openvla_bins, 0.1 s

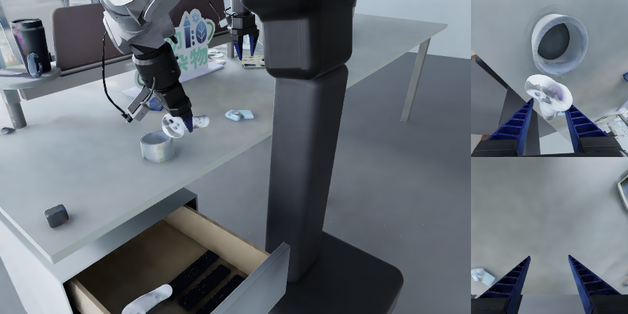R 41 -389 1396, 0 86 52, 61 -41 68, 71. L -134 -86 952, 16 64 75, -56 -57 61, 55. Camera 754, 0 -86 -51

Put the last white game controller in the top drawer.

128 128 128 128 128 128 176 128 133 120 126 124 126 36
